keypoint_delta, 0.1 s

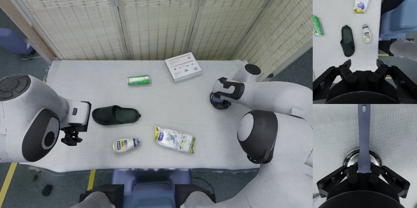R 435 880 387, 2 100 -2, -14 -1 -99, 32. L -279 597 139, -1 100 -2, 0 -2 -100, 85. Camera 903, 2 93 38, 100 -2 0

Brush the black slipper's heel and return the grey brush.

R503500504488500470498501533
